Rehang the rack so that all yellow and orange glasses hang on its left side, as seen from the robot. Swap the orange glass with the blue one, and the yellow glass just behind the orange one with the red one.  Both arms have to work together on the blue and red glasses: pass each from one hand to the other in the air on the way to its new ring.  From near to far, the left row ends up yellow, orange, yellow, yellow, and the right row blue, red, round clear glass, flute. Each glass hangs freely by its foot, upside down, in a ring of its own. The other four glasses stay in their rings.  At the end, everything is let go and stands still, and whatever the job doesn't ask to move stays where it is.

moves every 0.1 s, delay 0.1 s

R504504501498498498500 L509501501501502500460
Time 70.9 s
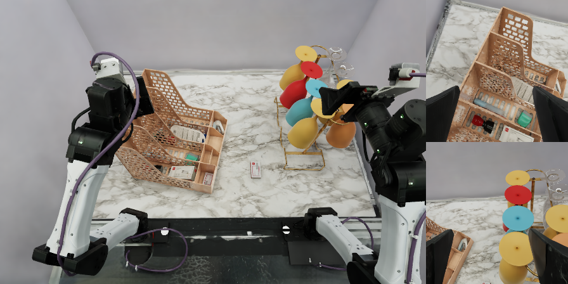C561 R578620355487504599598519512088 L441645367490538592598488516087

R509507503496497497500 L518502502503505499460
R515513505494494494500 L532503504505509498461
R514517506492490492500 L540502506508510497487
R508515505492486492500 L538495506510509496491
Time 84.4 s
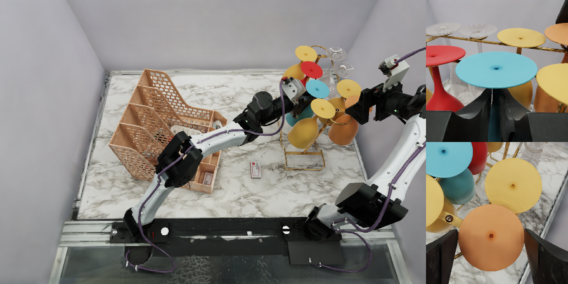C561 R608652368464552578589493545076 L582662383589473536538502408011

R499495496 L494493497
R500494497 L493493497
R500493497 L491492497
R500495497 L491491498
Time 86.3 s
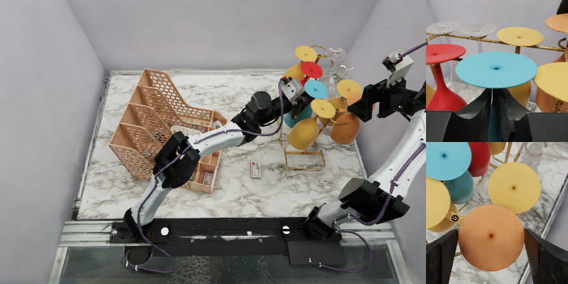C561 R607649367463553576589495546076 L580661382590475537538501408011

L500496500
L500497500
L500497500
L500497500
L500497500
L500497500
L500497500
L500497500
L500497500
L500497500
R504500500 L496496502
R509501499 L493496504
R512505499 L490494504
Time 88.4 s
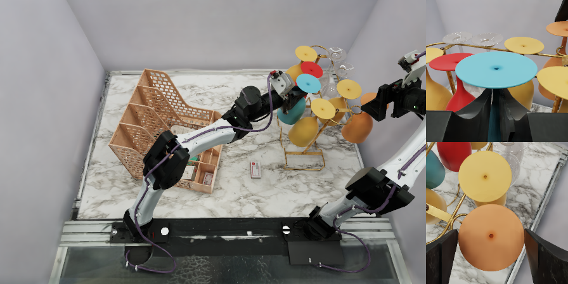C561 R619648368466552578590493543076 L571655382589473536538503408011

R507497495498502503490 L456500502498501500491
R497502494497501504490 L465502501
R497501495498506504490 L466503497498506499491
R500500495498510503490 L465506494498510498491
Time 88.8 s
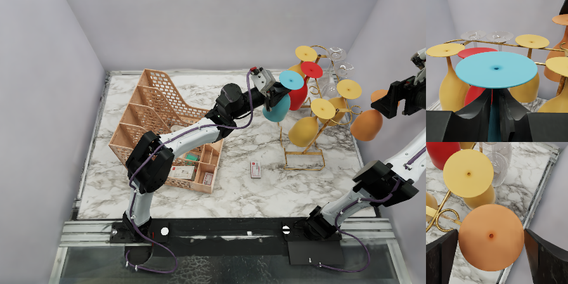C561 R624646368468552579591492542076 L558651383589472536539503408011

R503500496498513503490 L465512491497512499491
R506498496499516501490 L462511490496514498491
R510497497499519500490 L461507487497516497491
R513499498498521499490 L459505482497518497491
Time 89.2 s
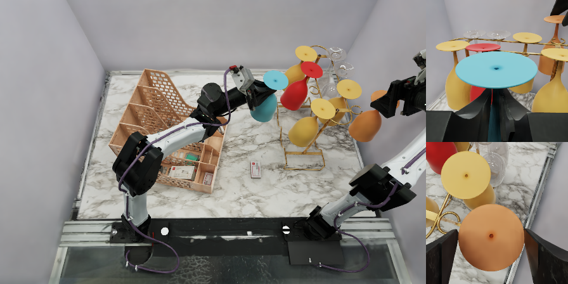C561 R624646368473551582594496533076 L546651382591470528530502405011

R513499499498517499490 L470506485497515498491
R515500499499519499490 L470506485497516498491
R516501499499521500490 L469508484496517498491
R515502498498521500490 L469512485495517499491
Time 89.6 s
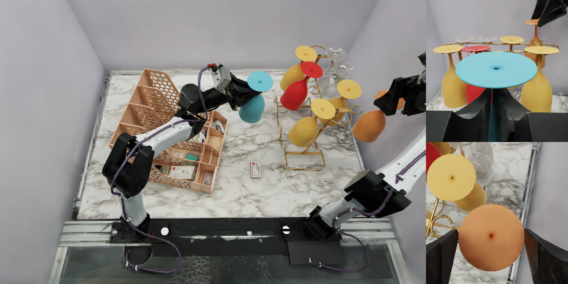C561 R628646367486552584598496519076 L534649378593465515517503401011

R515499489500522498490 L470512489494514499491
R515499482501522496490 L475510489494513499491
R512503468501520496490 L487512490494510500491
R512502459502518494490 L494515495493506501491
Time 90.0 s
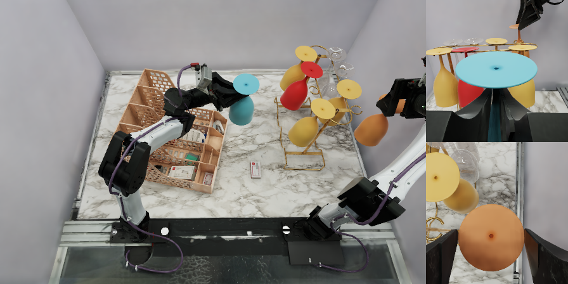C561 R630647364500553585600496502076 L524647375592462503504504400011

R513502457503515494490 L500517501492503502491
R505504458503512494490 L502519505491501503491
R497506459503508495490 L502519508491500503491
R492506464502504496490 L502520509491500503491
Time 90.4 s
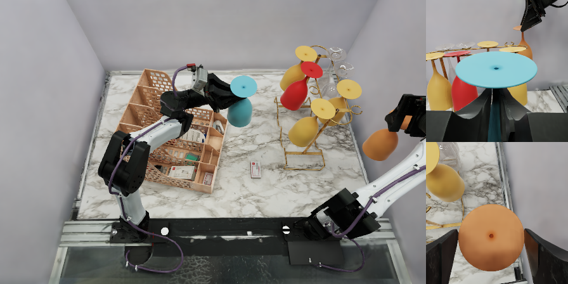C561 R633647350517550585599493485076 L523647372592461498500506400011

R478505471502500497490 L502518509491499503491
R465506478501497500490 L502516509493499503491
R459510483500496503490 L502514509494499502491
R454509488500495504490 L502510508496499501491
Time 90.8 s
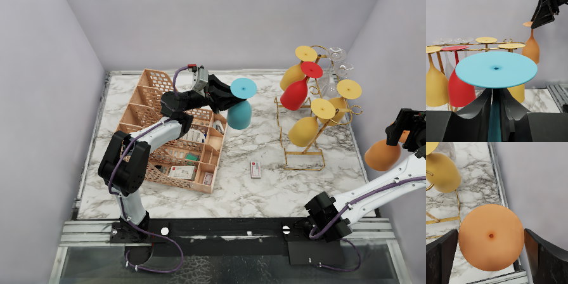C561 R628646340523546586597489481076 L523649373593462499499501400011

R453509492499495505490 L502508507497499501491
R451511496499494507490 L501505505
R462511498498496508490 L500501502
R464512498497498509490 L499498501
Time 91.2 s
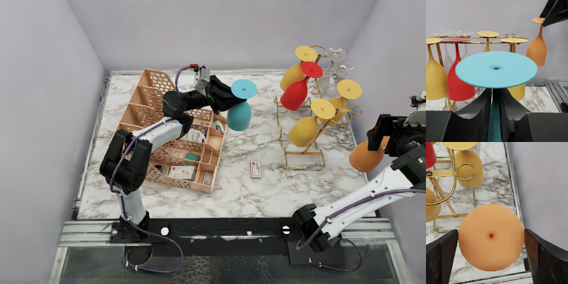C561 R613644338516543589599488488076 L524652374593464500499497400011

R465512497497500508490 L499497500
R461512497496500509490 L499497500
R474510496497503507490 L500497500
R479506497498506505490 L500498500
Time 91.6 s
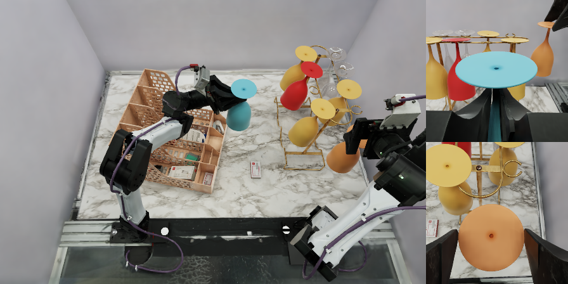C561 R597645337503544590600493500076 L524652374593464501500497400011

R482506500498509505490 L500498500
R473505502499507505490
R487501503501512504490
R498498506503521503490
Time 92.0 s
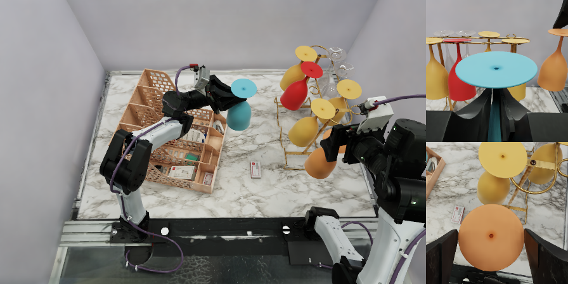C561 R580647334485548586598498518076 L524652375593464501500497400011

R497497510504524503490
R484496510504520504490
R492496512504521503490
R493494517505524503490
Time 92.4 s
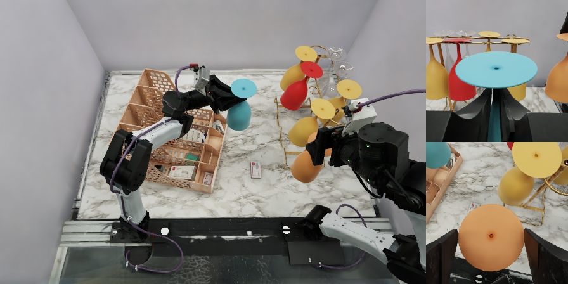C561 R570648333480550584598502522076 L524652375593464501500497400011

R494493521507524503490
R483490518507517505490
R486490514507512504490
R488491523506513503490
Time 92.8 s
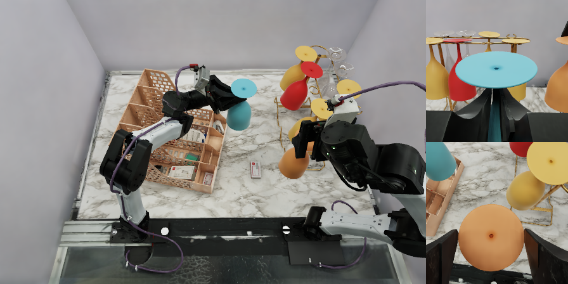C561 R563648337489550586599503511076 L524652375593464501500497400011

R489490532507513503490
R486487539507513504490
R487486546507512504490
R488487549506510503490
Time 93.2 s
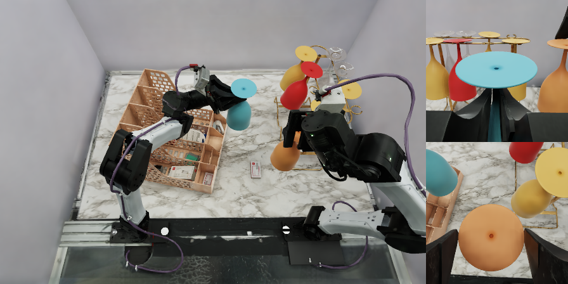C561 R558648345496550587600505502076 L524652375593464501500497400011

R491487551505510502490
R494487538505507501490
R496485537506507502490
R498486539506508501490
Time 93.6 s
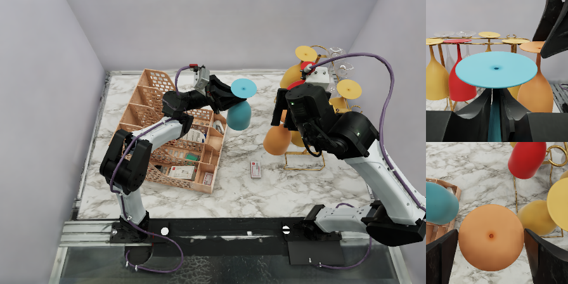C561 R554648359504551586600504493076 L524651375593464501500498400011

R501487546505510501490
R500489539505509500490
R502492535505506500490
R505491529505504500490
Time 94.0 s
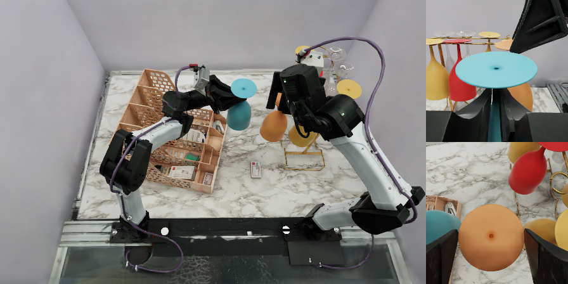C561 R553647370509551585599505486076 L524651375593464501500498400011

R509488528506504500490
R508487527506504500490
R504489522505503500490
R503490518505503500490
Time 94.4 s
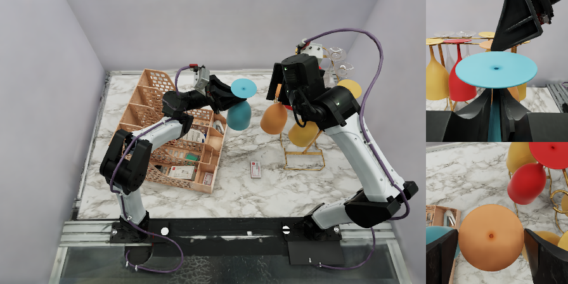C561 R555647378511551585599505484076 L524651375593464501500498400011

R504491515505503499490
R505491513505503499490
R506491514505503499490
R507490514505503500490
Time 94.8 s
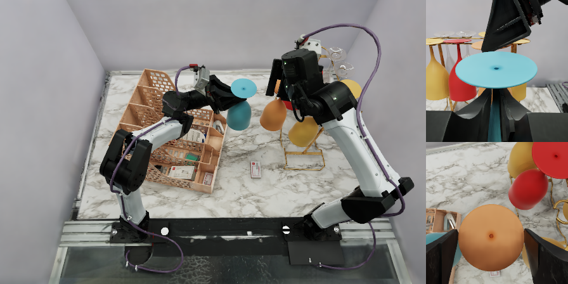C561 R555647381511551585599505485076 L524651375593464501500498400011

R507490515505503500490
R506490512505503500490
R504490509505503499490
R503491506505503499490
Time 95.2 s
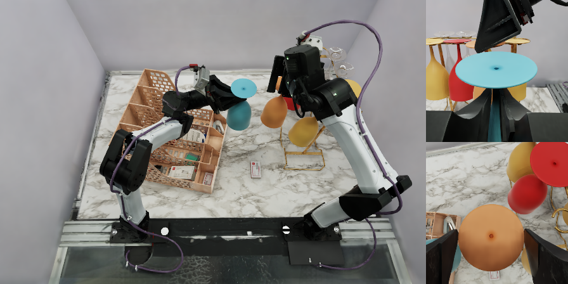C561 R556647384511551585599506484076 L524651375593464501500498400011

R503491505505503499490
R504491505505503499490
R504491505505503499490
R504491504505503499490
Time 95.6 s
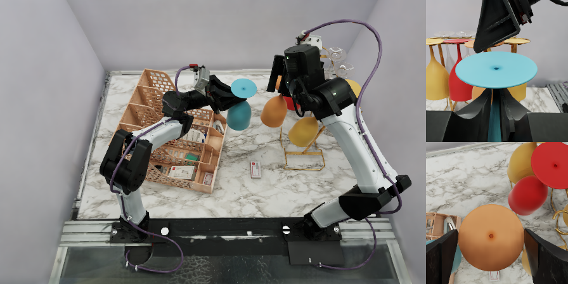C561 R556647384510551586599506485076 L524651375593464501500498400011

R504493503504503499490
R504496501503503499490
R503498500
R503500499
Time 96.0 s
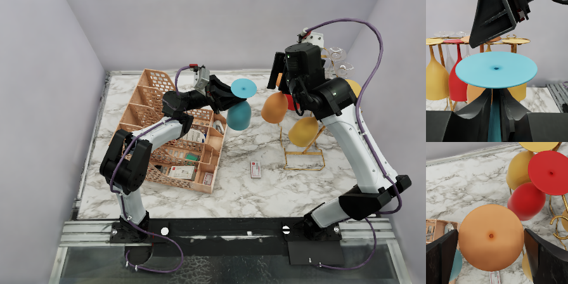C561 R557645386512547587598506483076 L524651375593464501500498400011

R502501498
R501502498
R500502498
R500502498
